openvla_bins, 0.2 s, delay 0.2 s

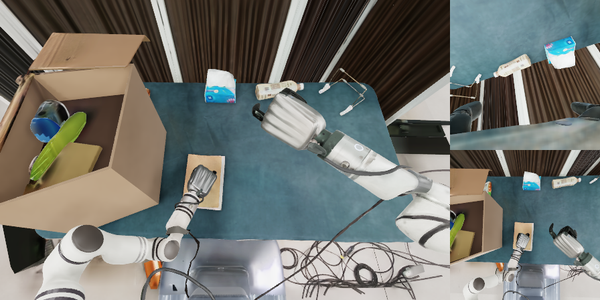R 129 -86 507, 4 -22 97, -95 -32 -4, 95, tips -22 66 145, -27 150 146, -30 75 86, -44 80 72, -61 76 63. L -76 127 856, 12 29 95, 46 -86 21, 56, tips 9 83 136, 24 130 154, 27 75 91, 37 80 75, 56 79 69. Camera 854, 0 -42 -91

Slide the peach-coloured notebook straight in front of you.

128 128 128 128 128 128 247 128 128 128 128 128 128 128 128 128 128 128 128 128 128 128 144 129 127 127 131 128 139 128 128 128 128 128 128 128 128 128 128 128 128 128 128 128
